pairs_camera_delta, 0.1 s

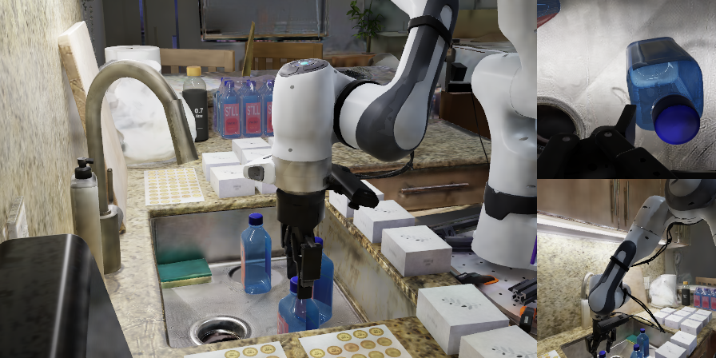R 48 166 916, 0 95 32, 22 31 -92, 55. Camera 459, 0 -95 -32

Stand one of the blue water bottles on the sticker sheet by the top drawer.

position x=+0 y=+0 z=+0 grip=-4
